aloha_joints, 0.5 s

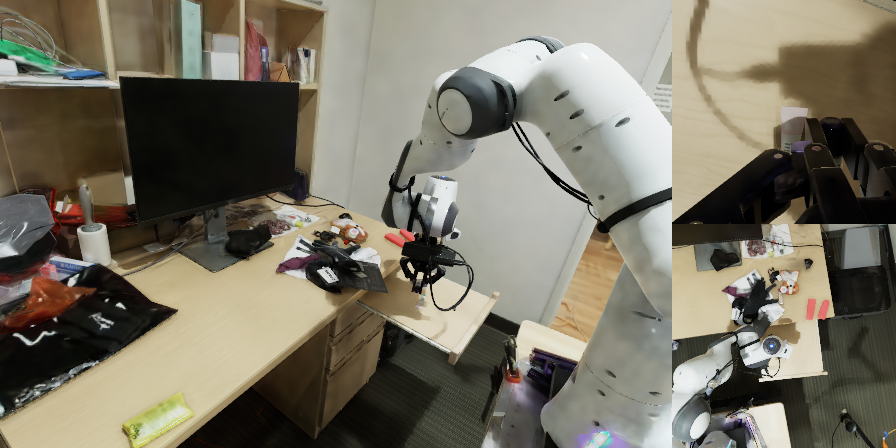R joints -4 48 -31 -119 54 153 0, 355 415 0, 0 0 -100, -25 97 0, 17. Camera -580 163 603, 78 47 -42, 55 -83 11
[-0.077, 0.841, -0.541, -2.068, 0.944, 2.667, -0.005, 0.19]

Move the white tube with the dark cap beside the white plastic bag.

[-0.148, 0.828, -0.562, -1.889, 0.732, 2.519, -0.295, 0.00]
